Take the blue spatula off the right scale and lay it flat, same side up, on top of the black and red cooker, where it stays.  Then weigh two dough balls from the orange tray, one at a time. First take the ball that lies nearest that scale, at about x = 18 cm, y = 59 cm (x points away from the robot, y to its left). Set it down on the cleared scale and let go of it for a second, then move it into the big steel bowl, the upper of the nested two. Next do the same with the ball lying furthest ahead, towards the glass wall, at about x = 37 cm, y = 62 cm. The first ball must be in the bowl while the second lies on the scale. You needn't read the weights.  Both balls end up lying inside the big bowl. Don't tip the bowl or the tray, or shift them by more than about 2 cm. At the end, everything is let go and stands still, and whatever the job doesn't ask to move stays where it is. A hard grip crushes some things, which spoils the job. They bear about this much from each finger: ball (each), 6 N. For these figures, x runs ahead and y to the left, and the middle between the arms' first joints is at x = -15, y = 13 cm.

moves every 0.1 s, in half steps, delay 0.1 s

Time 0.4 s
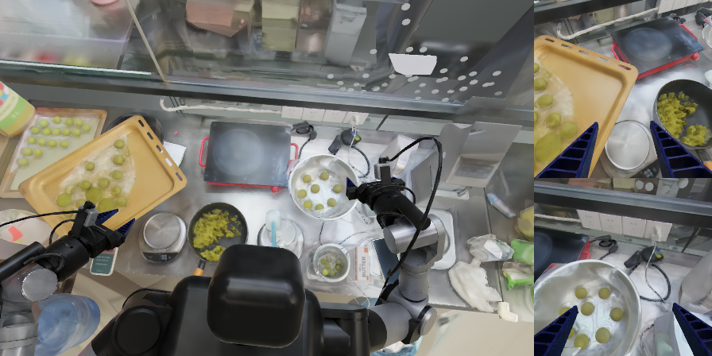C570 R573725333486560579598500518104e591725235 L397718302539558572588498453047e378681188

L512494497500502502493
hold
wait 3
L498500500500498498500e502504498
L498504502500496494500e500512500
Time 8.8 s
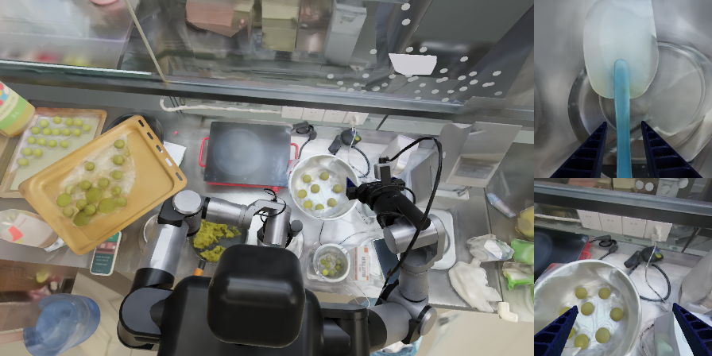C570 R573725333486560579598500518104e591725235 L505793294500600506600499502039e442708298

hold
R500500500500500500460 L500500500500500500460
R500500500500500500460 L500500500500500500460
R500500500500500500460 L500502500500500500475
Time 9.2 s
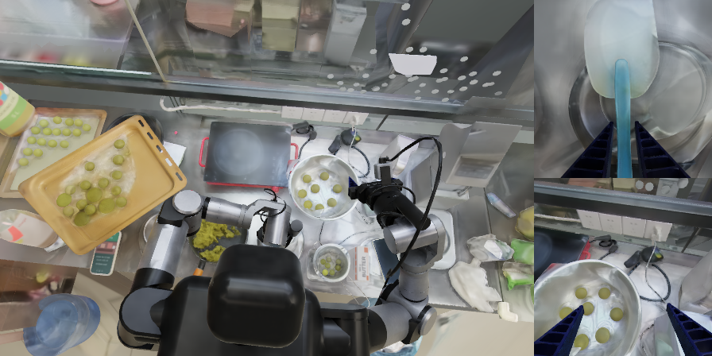C570 R573725333486560579598500518071e591725235 L505793294500600506600500502013e442708298

R500500500500500500477 L500502500500500500487
R500500500500500500489 L500500500500500500487
L500500500500500500487
hold
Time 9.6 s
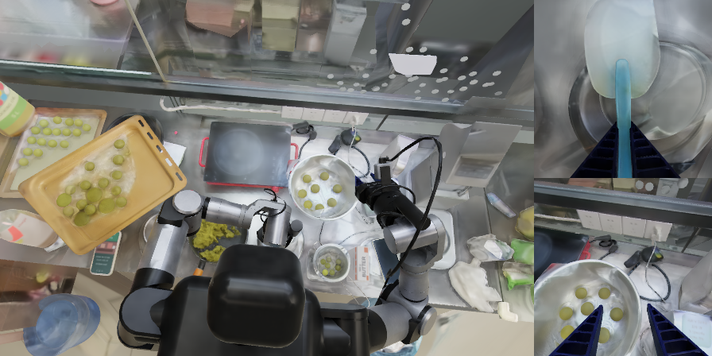C570 R573725333486560579598500518049e591725235 L505793294500600506600500502014e441707299

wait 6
L498468504
L496436506
L491414528
L484412543
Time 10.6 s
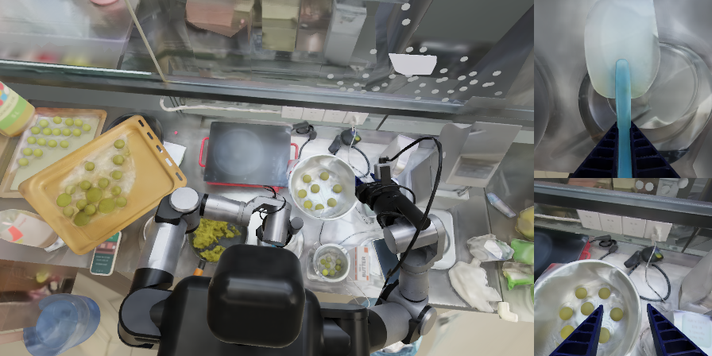C570 R573725333486560579598500518049e591725235 L503783296500600505600500502014e439703300

L475420565
L471432571
L464438578
L464436578
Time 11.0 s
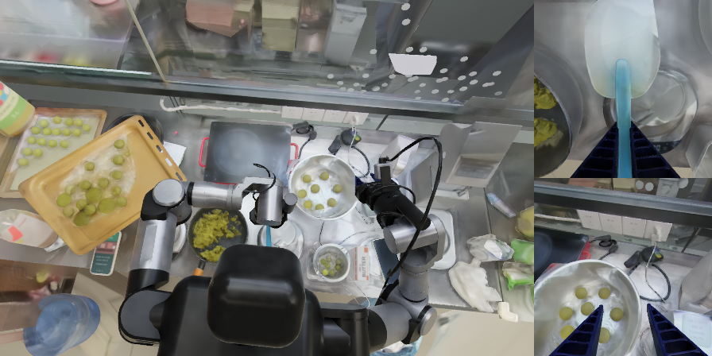C570 R573725333486560579598500518049e591725235 L497769309500600506600500501014e433694303

L466436578
L466438578e476448505
L465440576e480446503
L464440578
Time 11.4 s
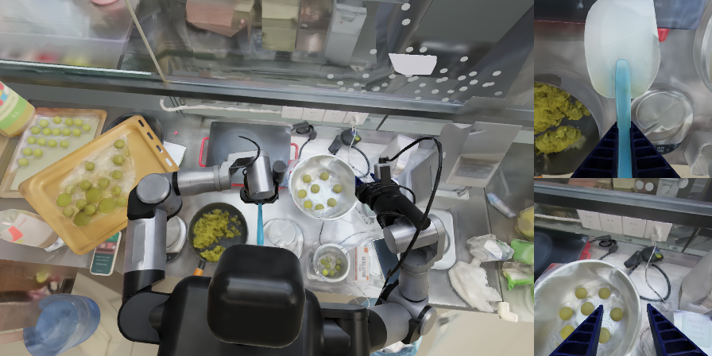C570 R573725333486560579598500518049e591725235 L490757325500600506600499501014e429686304

L478464543
L495486514
hold
hold
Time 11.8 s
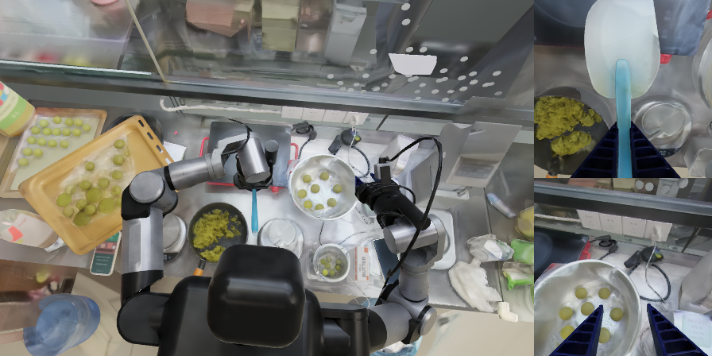C570 R573725333486560579598500518049e591725235 L487753330500600506600500502014e428682304

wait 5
L500502504500494500490e500500500
L499512512498480498490e502504500
L495528524498460498490e506510500
L490544535496444500490e510516500
L484554545496432500490e512518499
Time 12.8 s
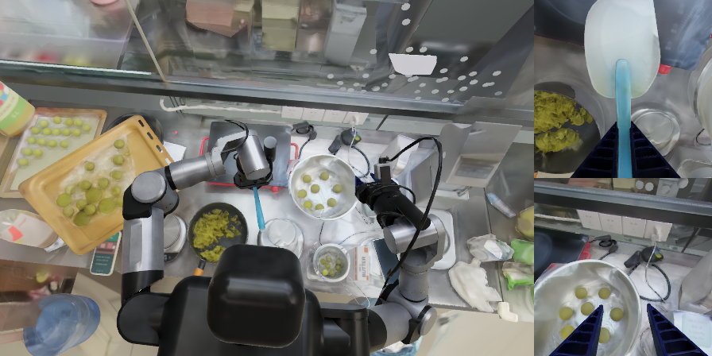C570 R573725333486560579598500518049e591725235 L487757334500600505596499528014e429684304

L474558553496420500490e512520499
L465562558498416500490e512522499
L459562560500416502490e512522497
L455558560502420504490e514522497
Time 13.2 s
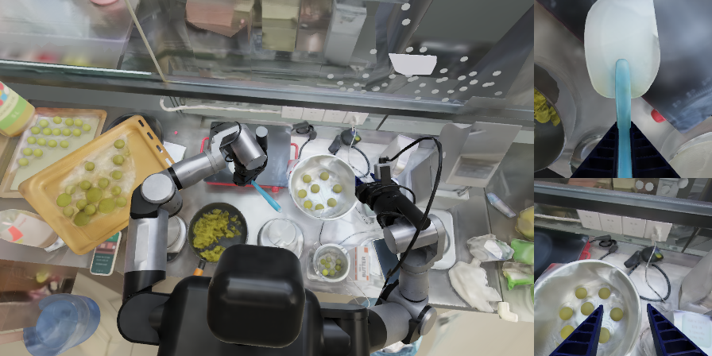C570 R573725333486560579598500518049e591725235 L481768345499600503564499577014e432688304

L455550556504426504490e512520497
L454540548506438502490e506516498
L462530536506454502490e502512498
L473520521502472502490e504508498
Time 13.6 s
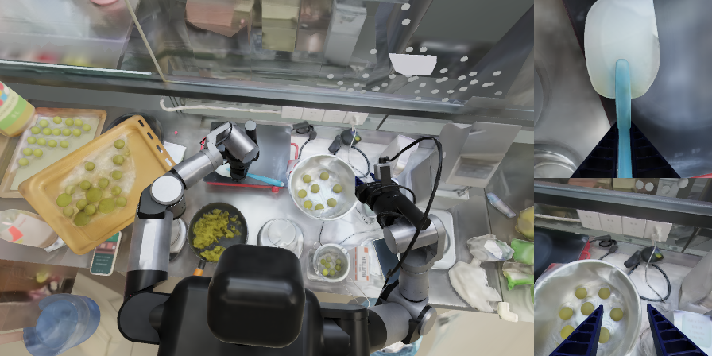C570 R573725333486560579598500518049e591725235 L474776355496600505523496597014e434691304

L486510511500488502490e504504500
L494504504
L496502502
L496502500
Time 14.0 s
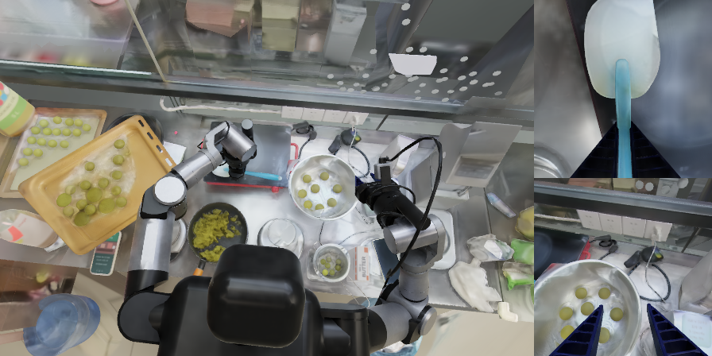C570 R573725333486560579598500518049e591725235 L473777356495600505518496598014e435691304

L496502500
L496502500
L496500502
hold
L498504500
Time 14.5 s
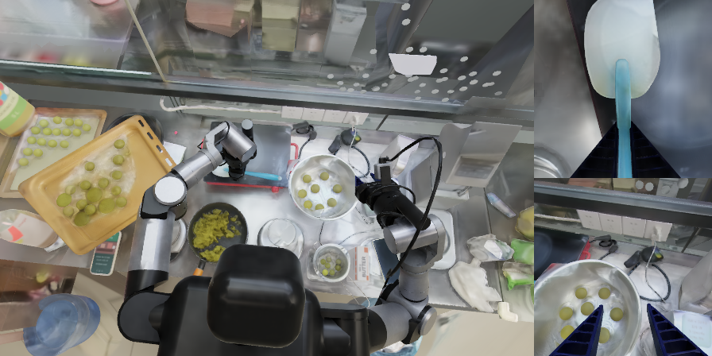C570 R573725333486560579598500518049e591725235 L472778356495600505518496598014e435692304

L498506500
L500508500
L500508500
L500508500
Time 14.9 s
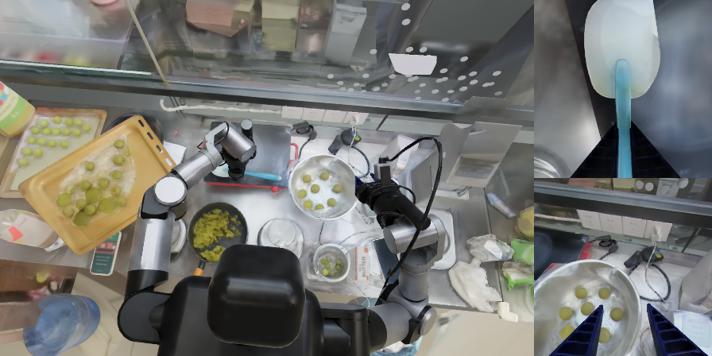C570 R573725333486560579598500518049e591725235 L472779356495600505518496598014e435692304

L500508500
L500508500
L500508500
L500508500
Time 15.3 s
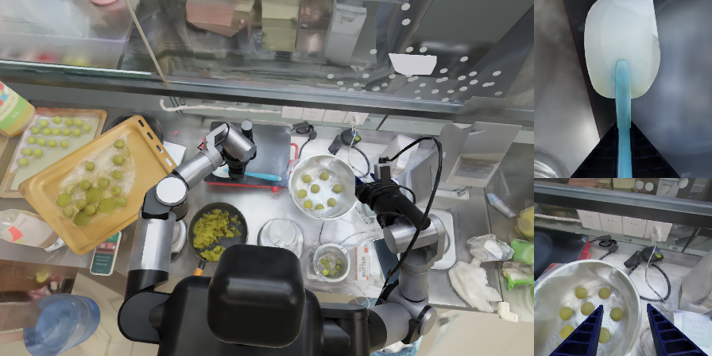C570 R573725333486560579598500518049e591725235 L472780356495600505518496598014e435693303

L500508498
L500508498
L500508500
L502506500
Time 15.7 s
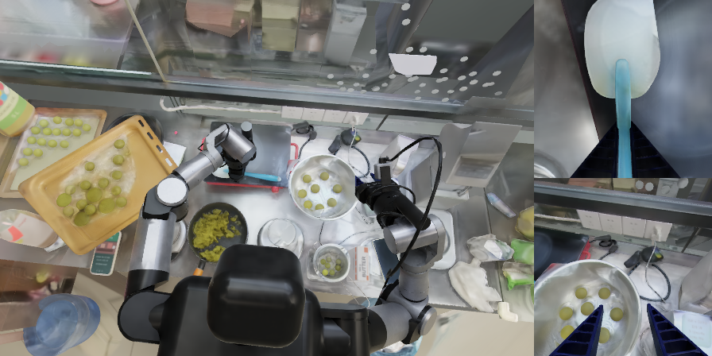C570 R573725333486560579598500518049e591725235 L472781356495600505518496598014e435693303

L502508500
L500508500
L498508500
L500508500
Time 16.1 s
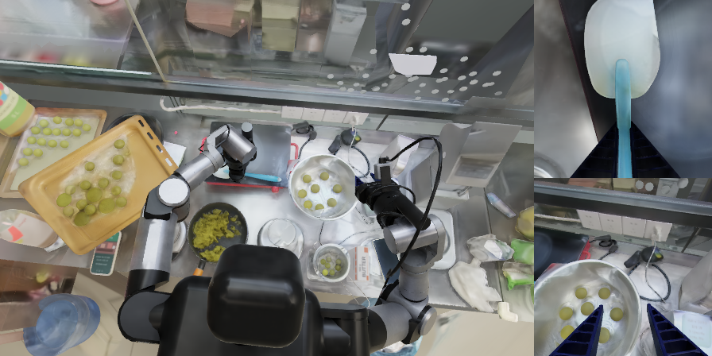C570 R573725333486560579598500518049e591725235 L472782356495600505518496598014e436694303

L500508500
L500508498
L500508500
L500508500
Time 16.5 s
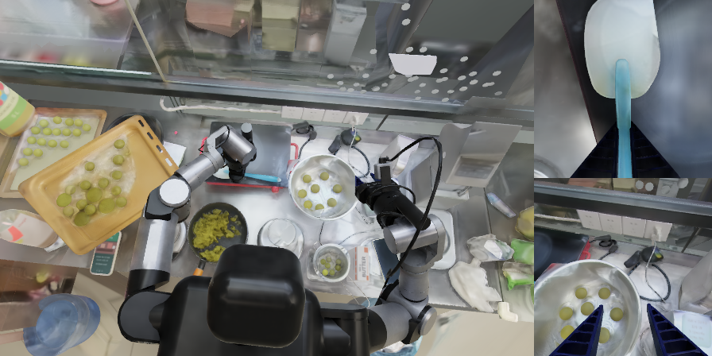C570 R573725333486560579598500518049e591725235 L472783357495600505518496598014e436695303

L500500500
hold
L500500500
hold
L500500500500500500535
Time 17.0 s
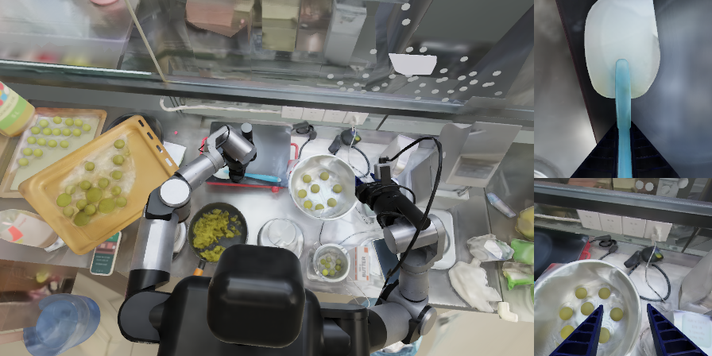C570 R573725333486560579598500518049e591725235 L472783357495600505518496598014e437695303

L500500500500500500535
L500500500500500500528
L500500500500500500508
hold
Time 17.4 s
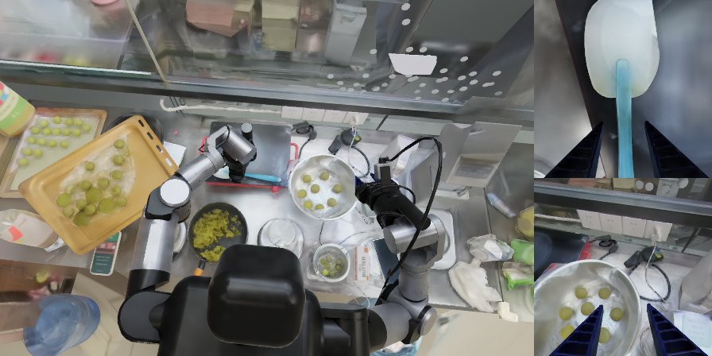C570 R573725333486560579598500518049e591725235 L472783357495600505518496598047e436694303

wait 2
L498460498
L496420498
L480396497
L463396486
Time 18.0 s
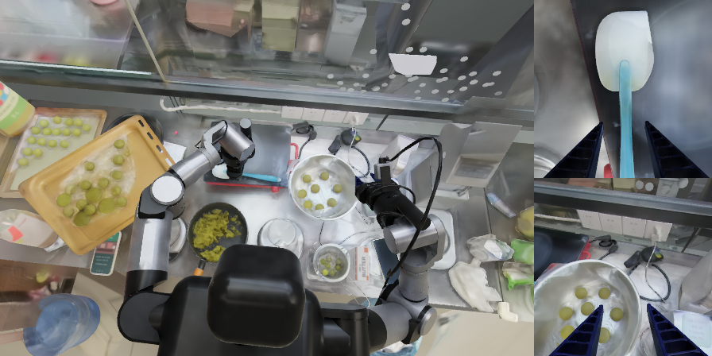C570 R573725333486560579598500518049e591725235 L470771356494600505518497598047e429688304

L435408477
L425422471
L414430468
L416430468
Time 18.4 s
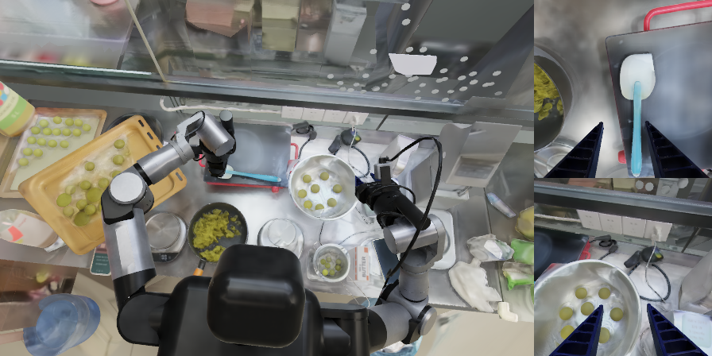C570 R573725333486560579598500518049e591725235 L453755351494600505518497598047e411677301

L417432470
L419434472
L455460484
L490484494
